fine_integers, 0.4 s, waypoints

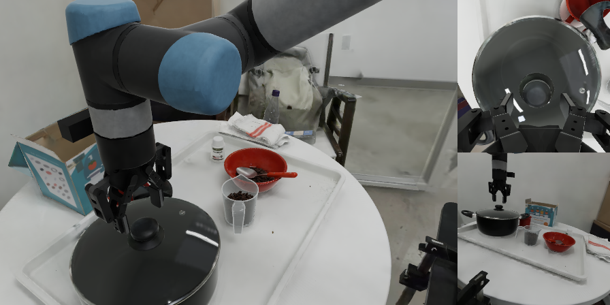R 615 166 186, 1 0 -100, -1 -100 0, 62. Camera 288 400 544, 47 -69 -55, -83 -56 0
61481,16571,18634,-31411,85,-129,6201

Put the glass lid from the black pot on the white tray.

61301,16575,15602,-31414,92,-58,6200
